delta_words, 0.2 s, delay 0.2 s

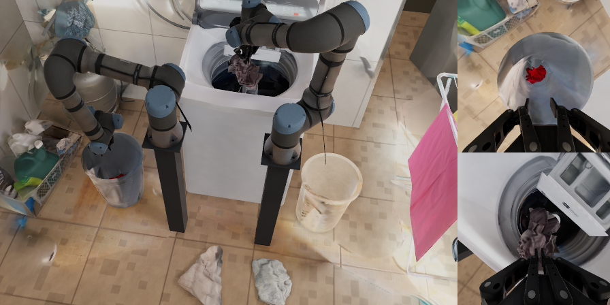R 115 1284 1463, 0 100 0, 85 0 53, 9. L -603 1813 1330, 6 100 1, 74 -5 67, 50. Camera 2264, 2 80 59, 100 -3 0

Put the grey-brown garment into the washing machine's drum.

R left 26 down 159 away 13 tipnear 2 ccw 16 tipleft 1 close 9 L right 0 tipaway 0 close 1
